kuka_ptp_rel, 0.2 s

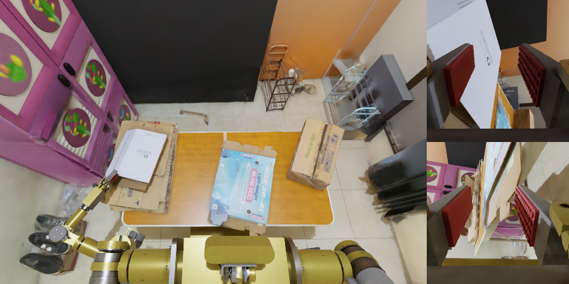R joints -142 51 -150 88 -150 -68 39, 97 -206 28, 79 59 -14, -1 -22 -98, 39. L joints -88 -80 22 -102 -87 97 -6, 409 597 183, 88 -44 -18, 5 -29 96, 40. Camera 54 49 1323, 43 2 -90, 0 -100 -2

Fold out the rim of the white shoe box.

R: PTP_REL {A1 0.91, A2 1.16, A3 -0.33, A4 -2.90, A5 -0.68, A6 -1.76, A7 3.54}
R: GRIP(41.2)
L: PTP_REL {A1 0.96, A2 -1.08, A3 -1.77, A4 0.20, A5 -1.48, A6 0.60, A7 -0.49}
L: GRIP(33.7)
